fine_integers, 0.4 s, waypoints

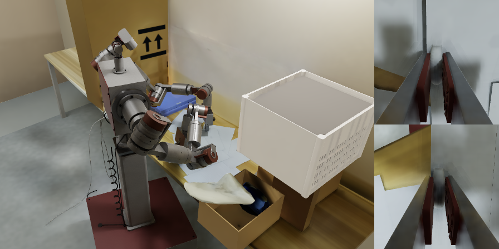R 265 -57 61, -27 -15 -95, 5 98 -17, 8. L 547 180 30, 0 -3 -100, -21 -98 3, 8. Camera -259 -1452 1308, 31 76 -56, 93 -38 0
26512,-5726,6051,-1051,-28652,2328,844,54726,17981,3015,30928,-3312,-5,845

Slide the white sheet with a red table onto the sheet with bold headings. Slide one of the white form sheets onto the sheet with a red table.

31467,-12474,5250,601,-28619,3737,0,49222,12565,3162,30547,427,15,0
